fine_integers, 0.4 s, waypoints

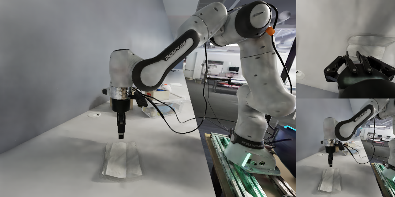R 574 214 62, -2 0 -100, -47 88 1, 37. Camera 361 631 375, 23 -93 -29, -96 -26 8
57423,21396,6219,7631,-30290,-130,3713

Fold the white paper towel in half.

58333,21461,6240,7562,-30449,110,3738
